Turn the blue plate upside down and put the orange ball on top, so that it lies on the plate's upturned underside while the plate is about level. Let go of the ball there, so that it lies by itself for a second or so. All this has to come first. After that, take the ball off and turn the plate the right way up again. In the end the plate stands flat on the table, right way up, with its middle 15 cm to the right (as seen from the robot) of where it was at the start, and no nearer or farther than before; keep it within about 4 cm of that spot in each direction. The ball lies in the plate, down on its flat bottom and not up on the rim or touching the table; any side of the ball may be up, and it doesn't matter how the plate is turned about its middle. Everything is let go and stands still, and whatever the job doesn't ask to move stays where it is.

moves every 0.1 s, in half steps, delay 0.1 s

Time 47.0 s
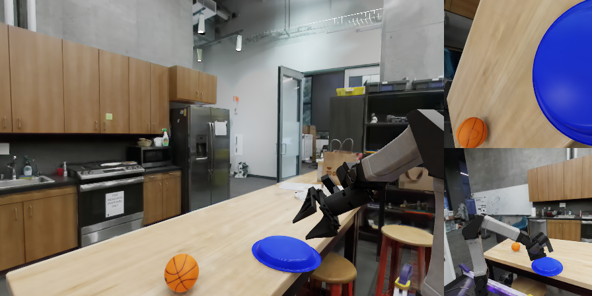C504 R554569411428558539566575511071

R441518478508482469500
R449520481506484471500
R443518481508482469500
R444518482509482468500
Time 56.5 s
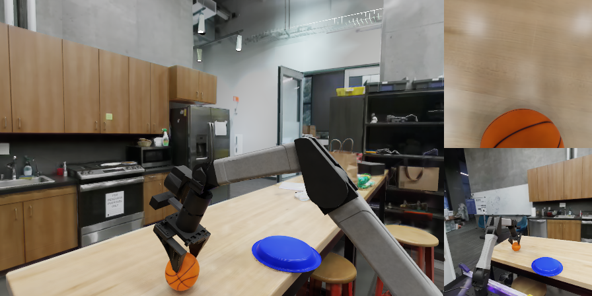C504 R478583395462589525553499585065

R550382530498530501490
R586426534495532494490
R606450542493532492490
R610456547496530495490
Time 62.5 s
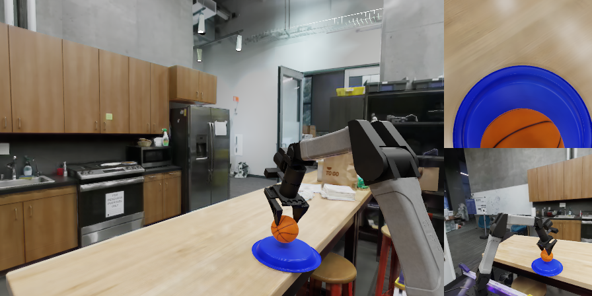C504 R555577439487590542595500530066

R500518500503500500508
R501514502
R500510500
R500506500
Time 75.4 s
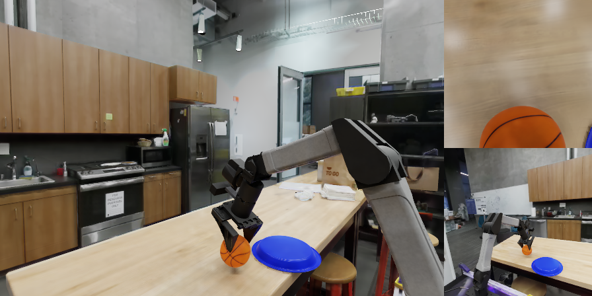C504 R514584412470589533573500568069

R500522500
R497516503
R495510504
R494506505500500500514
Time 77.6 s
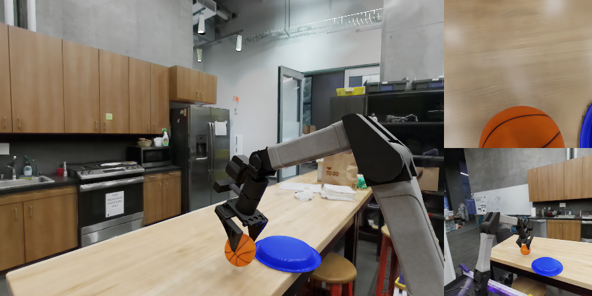C504 R517579409470590532573500568074

R498494501
hold
R502506499
R500506500
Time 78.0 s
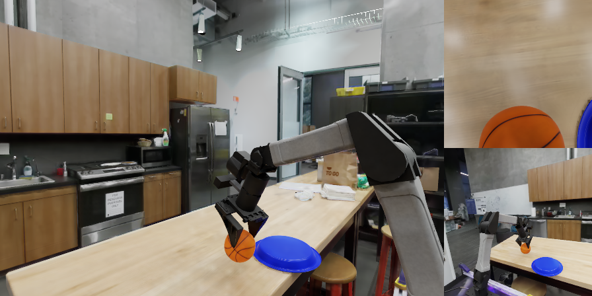C504 R517577409470589533573500568074

R500506500
R500506500
R500506500
R500504500
R500504500
R500504500
R500504500
R500504500
R500504500
R500504500
R500504500
R500504500
R497512505
R492520509
R488528513
R483536517
R480538523
R477534525
R479522524504500505460
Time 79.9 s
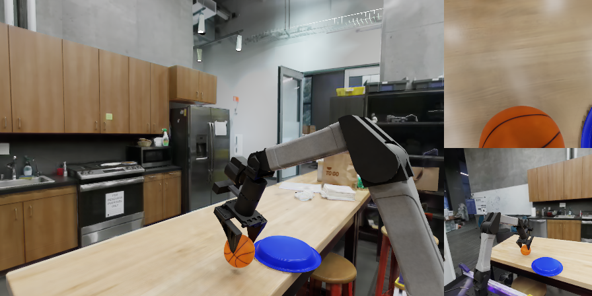C504 R516583409472591531573500568074

R482510521504500505460
R482504519504500505460
R483502517504500505460
R486506515504500505460
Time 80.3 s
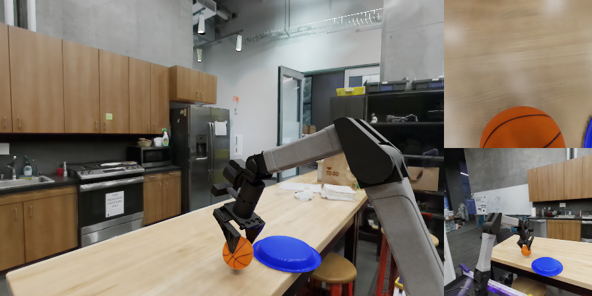C504 R515583411471590532573500568069

R489508512503500503460
R491508511503500503514
R495506507501500502506
R495502504501500502506
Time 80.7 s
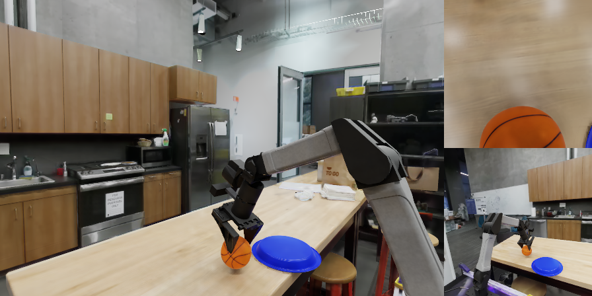C504 R514584412470590533573500568072

hold
hold
hold
hold
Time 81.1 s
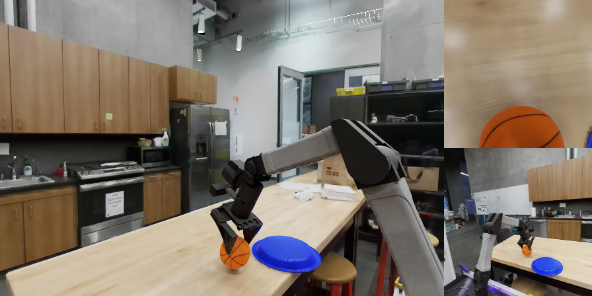C504 R514584412470589533574500568074

R509486492
R515474484
R523464477
R526452472
R526454472
R524460476
R521472479
R520480480
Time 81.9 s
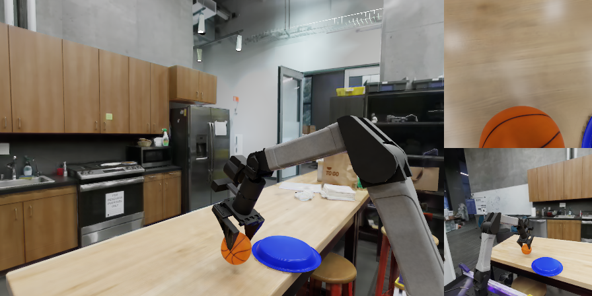C504 R514580411469589534574500568074

R520482480
R520482480
R517482483
R512490487
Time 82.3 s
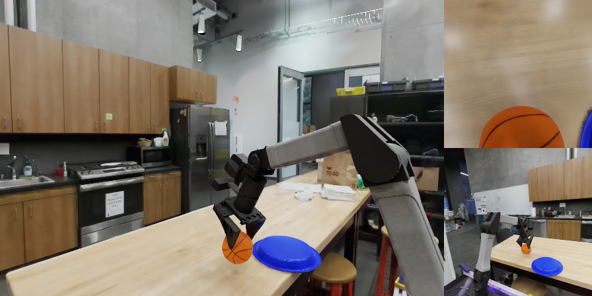C504 R516578410469589534574500568074

R509500492
R506510495
R503510497
R500506500
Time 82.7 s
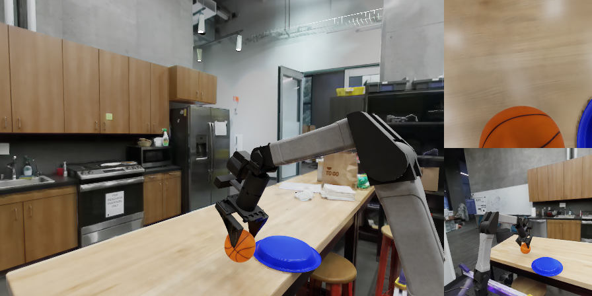C504 R517578408470590533574500568074

R497502503
R497502503
R497502503
R497502503
R497502503
R497502503
R497502503
R497502503
R497502503
R497502503
R497502503
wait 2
R494510508
R489518512
R485526516
R482530519
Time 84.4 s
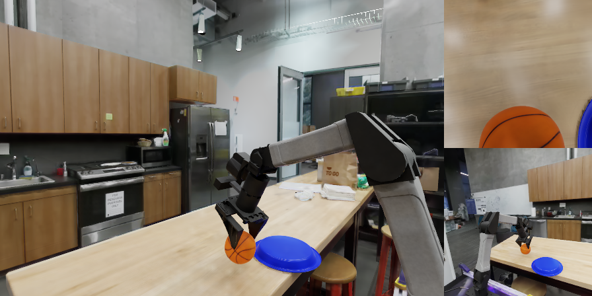C504 R517580409470590532574500568074

R480528523
R479522524
R480512520503500503460
R483502517504500505460
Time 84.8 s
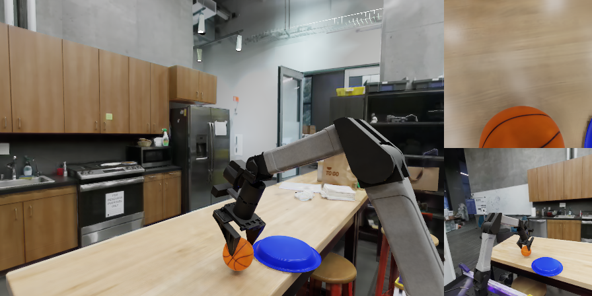C504 R515585410472591531574500568071

R486492515505500506460
R486488515505500506460
R488490513504500505460
R489490512504500505460
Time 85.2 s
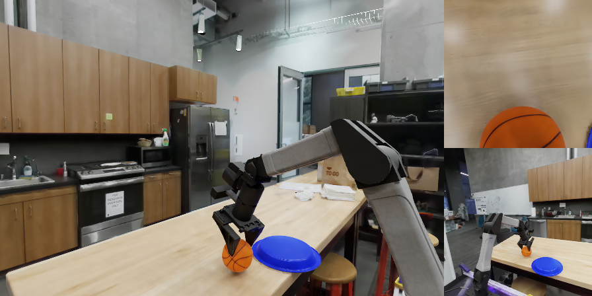C504 R515585411471591531574500568069

R491492511504500505514
R494496505501498502506
R497500503500500500506
hold
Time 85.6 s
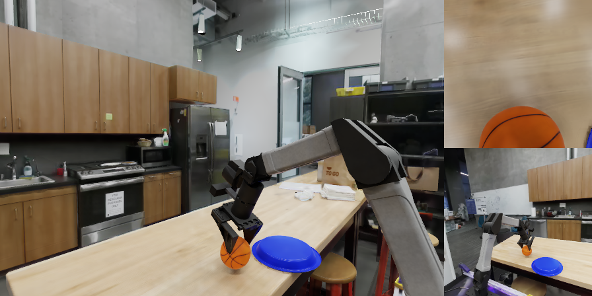C504 R514584412470589533574500568073

hold
R503504497
R503504497
R503502497499500498460
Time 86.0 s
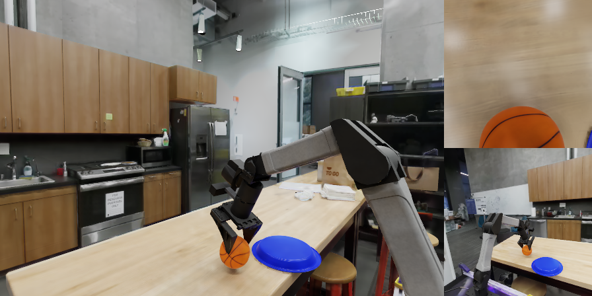C504 R513584412470589533574500568074

R503502497499500498460
R503502497499500498460
R503502497499500498460
R503500497500498500460
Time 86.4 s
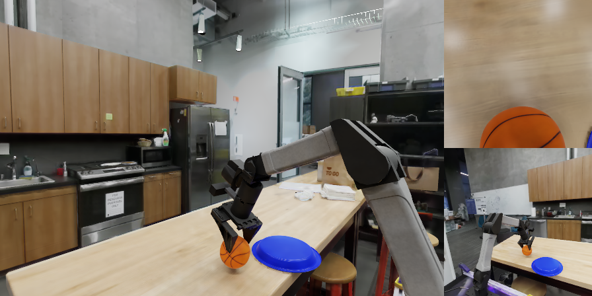C504 R513584412470589533574500568069

R503500497500500500460
R503502497499500498514
R503502497500500500506
R502500499500500500506
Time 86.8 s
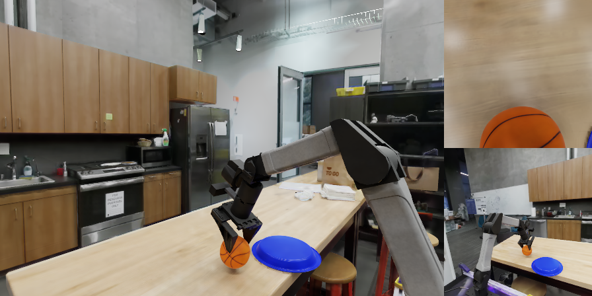C504 R513584412470589533574500568071

hold
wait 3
R509488489
R517474483
R521464476
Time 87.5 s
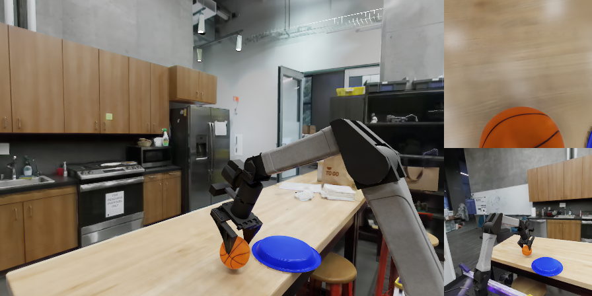C504 R514584412470590533574500568073

R526452472
R520452477
R514462485
R511476488
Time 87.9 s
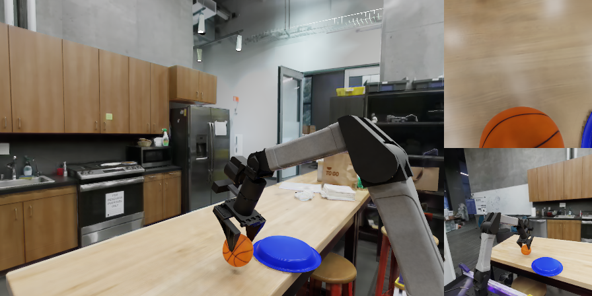C504 R515580410470589533574500568073

R511484488
R509484489
R511484491
R509484492
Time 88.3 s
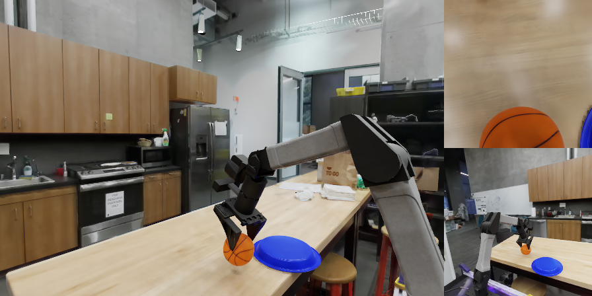C504 R516580409470590532574500568073

R505486496
R502492499
hold
hold
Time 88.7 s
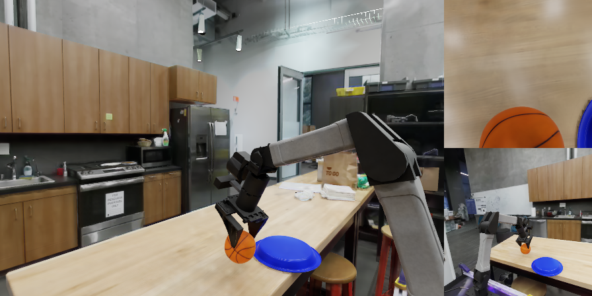C504 R517578409470589533574500568073

hold
R495510504
R491518508
R486526515
R482534519
R480542523
R476548527
R477542525500500500460
R479532521501498502460
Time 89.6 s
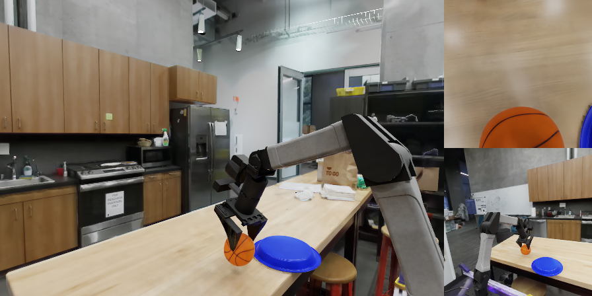C504 R516581410471590532574500568071

R480522520501498502460
R480518520503500503460
R482518519503500503460
R482518519501500502460
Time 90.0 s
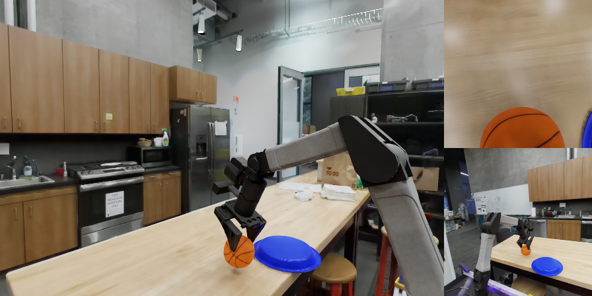C504 R516582410471590532574500568068

R483516517501500502514
R488506513501500502506
R489492512505500503506
R492486509
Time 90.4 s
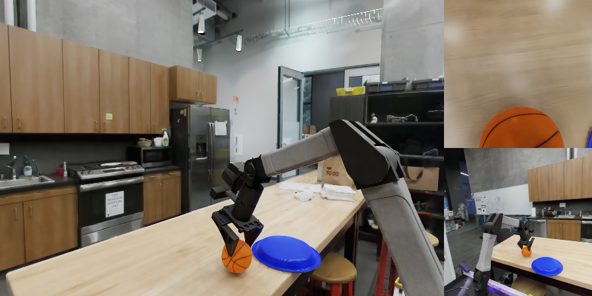C504 R514585411471590532574500568073

R497490505
R501494502
R502496499
R503496497500500500460
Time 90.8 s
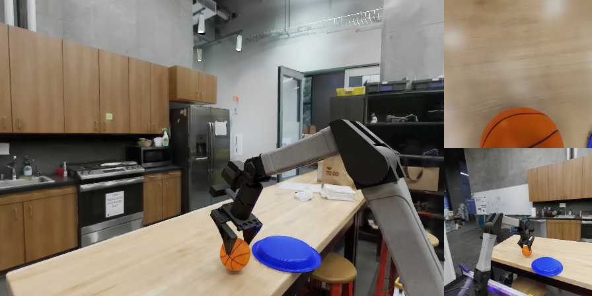C504 R513585412470590533574500568073

R503496497500500500460
R503496497500500500460
R502496499500498500460
R502496499500498500460
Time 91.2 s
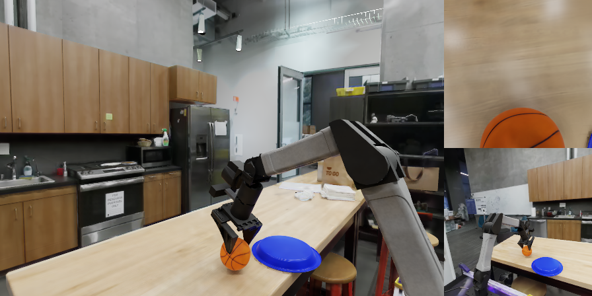C504 R513585412470590533574500568068

R502496499500500500460
R500496497500500500514
R500496497500500500506
R502496499500500500506
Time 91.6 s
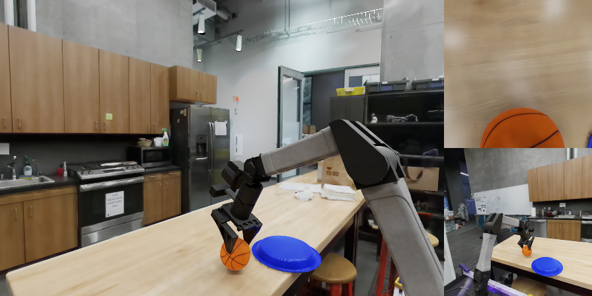C504 R513585412470590533574500568071

R502496499
R502496499
R503496497
R502496499
R502498499500500500460
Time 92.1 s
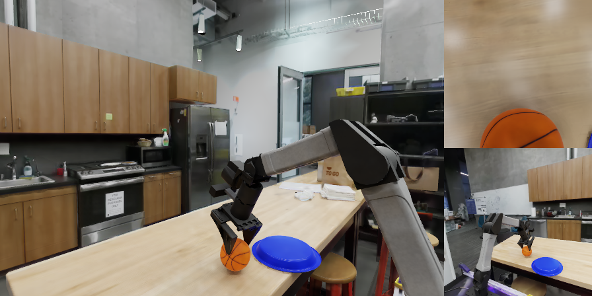C504 R513585412470590533574500568073

R502496499500500500460
R502496499500500500460
R502498499500500500460
R502498499500500500460
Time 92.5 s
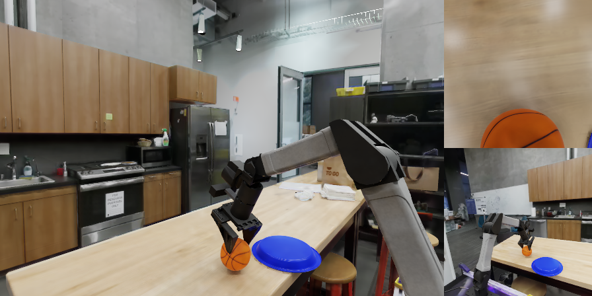C504 R513584412470589533574500568068

R502500499499500498460
R502502499499500498514
R502502499499500498507
R500500500500500500507
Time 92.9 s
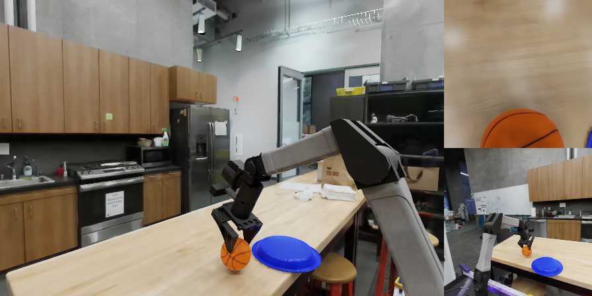C504 R514584412470590533574500568071

hold
hold
hold
hold
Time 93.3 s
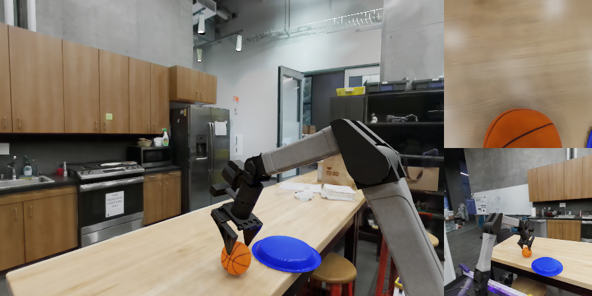C504 R514584412470590533574500568073

R506488492
R514474485
R518464479
R523464475
R520484480
R515504484493500495500
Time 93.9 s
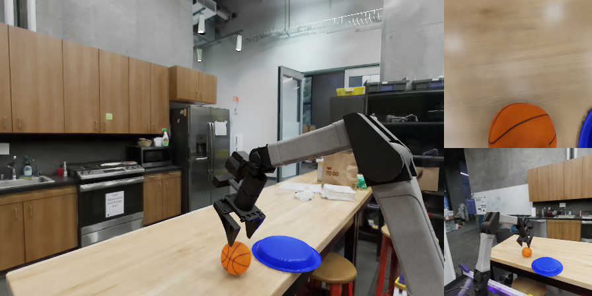C504 R515576411467588536574500568073

R512520487492500494500
R511522488492500494500
R508520491495500494500
R506520492496500495500
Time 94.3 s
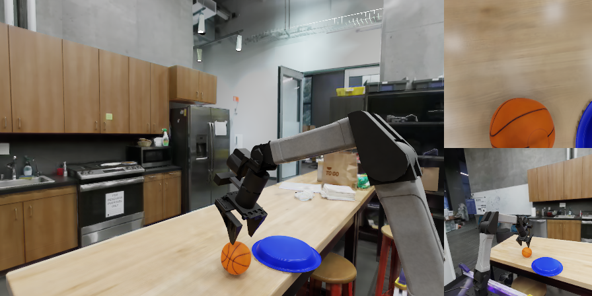C504 R516576410468588535574500568073

R505520493496500495500
R506518495
R506518495
R506518495
R505516496
R503512497
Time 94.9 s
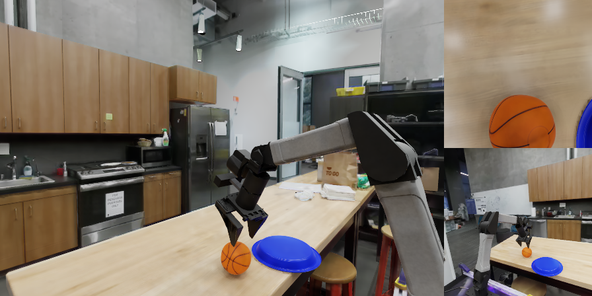C504 R517577409469589534574500568073

R502508499
R500508500
R500506500
R498504501
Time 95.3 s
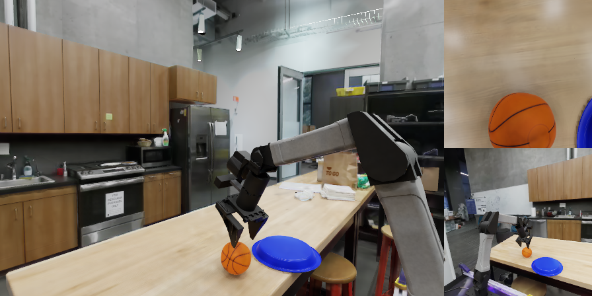C504 R517577409470589533574500568073

R498504501
R498504501
hold
hold
hold
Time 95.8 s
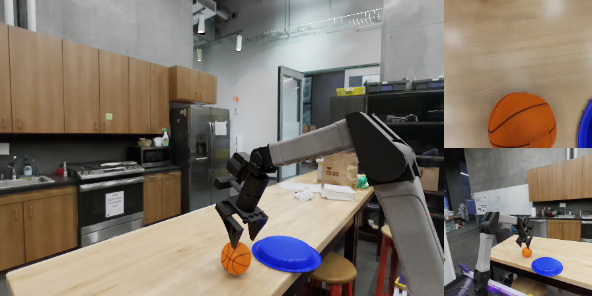C504 R517578409470590533574500568073

hold
R518498503497508508500
R539500505493516517500
R562500507490524528494
R571480515492532539494
R562458522498534549492
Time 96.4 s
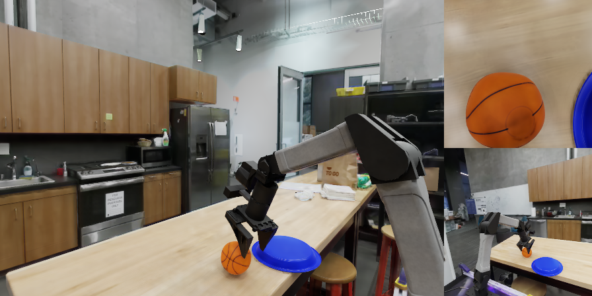C504 R529585407472592526581508559063

R551448527502534554500
R547454526501532555494
R547460523499532554500
R550464520498532552495
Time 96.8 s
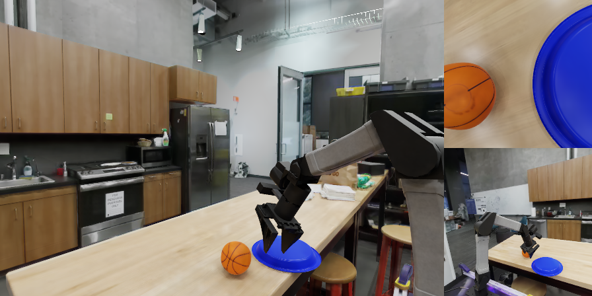C504 R542584410460587529588527540058

R550464520497530551500
R551460522500530551495
R554460522501530550495
R557462519500530548494
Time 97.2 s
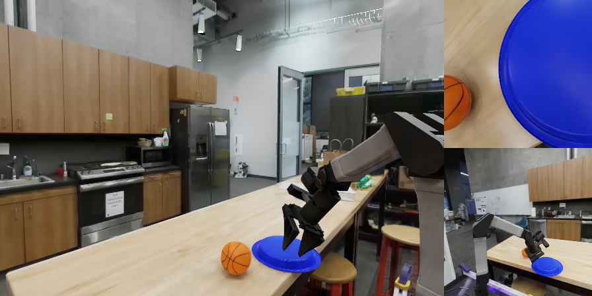C504 R555585411449580532586547518050

R558462521501530547500
R558468521501530547495
R558476521500530545500
R554492519499530544495
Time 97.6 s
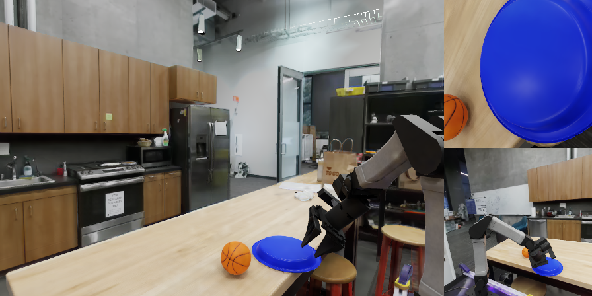C504 R568585413441571539577564499045

R553508520496530544500
R543534518493530543500
R533542516494528542500
R517526517501520531500
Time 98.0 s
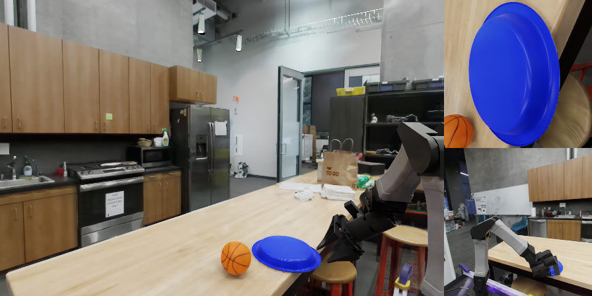C504 R577592414436562545560577480043

R510516523504518526500
R509510529508516522500
R512514526507516520500
R513516521505516517500
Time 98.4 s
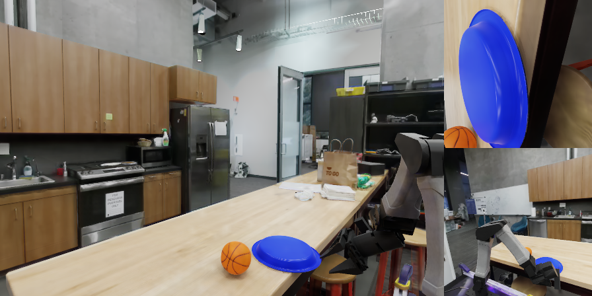C504 R579597415434556549549582472043

R509504519506512513500
R509498519508510512500
R509498519508508512500
R510502515505510512500
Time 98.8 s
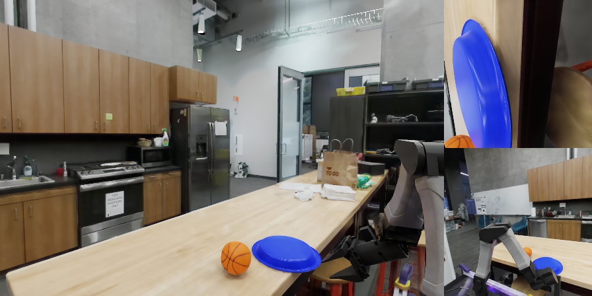C504 R580600416433553552543585469043

R508506512504510510500
R506504510504508510500
R506500513505508509500
R506496513507506508500
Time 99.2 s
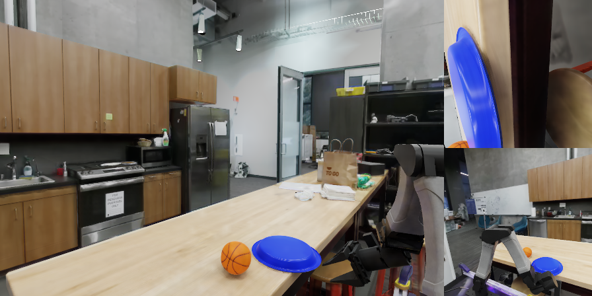C504 R580603416434552554538586465043

R505490512507504505500
R504488510507502505500
R502488509507500502500
R504488507505500503500
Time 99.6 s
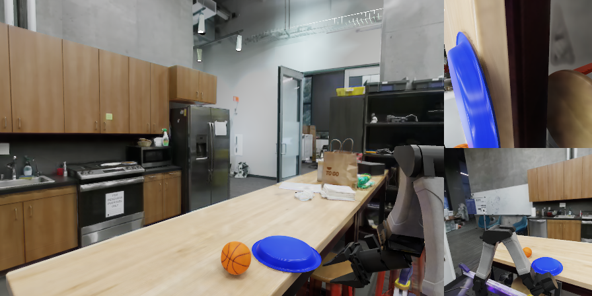C504 R581603416434551555537586465043

R504490507505500503500
R504490507
R504492507
R501496504
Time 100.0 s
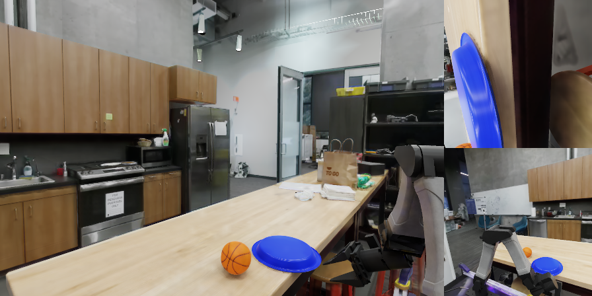C504 R581602417433549556536587467043

R501498504
R501498504
hold
hold
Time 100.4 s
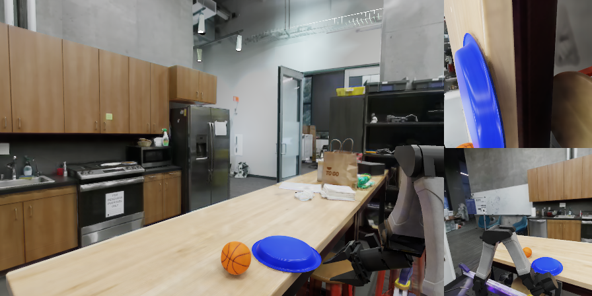C504 R581602417433548556535588467043

R488500513
R473500524
R464500532
R459500536
R472502535500504494500
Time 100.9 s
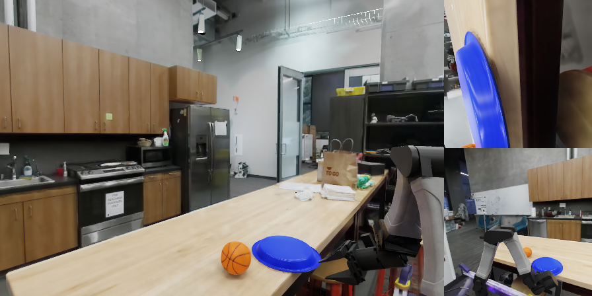C504 R576602419431547555534588467043

R482502534502506493500
R488502532502506493500
R491504526502506493500
R494504521502504493500
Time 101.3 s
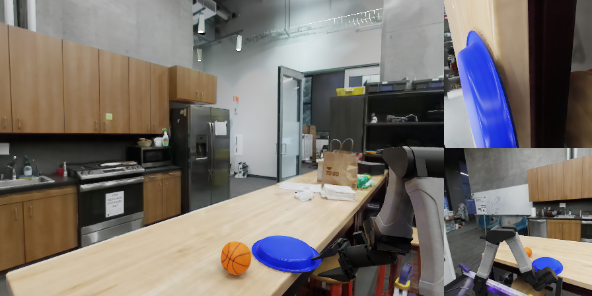C504 R573602422432547556534588467043

R498504515500504494500
R499504511500502494460
R499504511500502494460
R499504511500502494471
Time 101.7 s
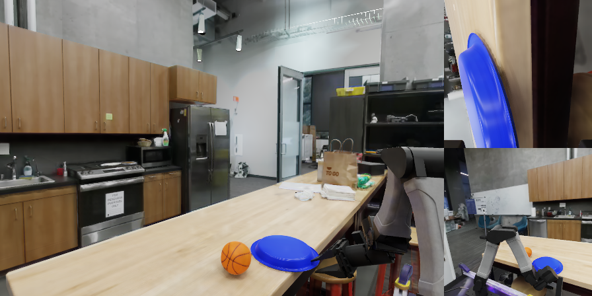C504 R573602423432547556534588467007

R499506508500502494492
R501508502498502494494
R502510499496502495494
R500508497497502497494
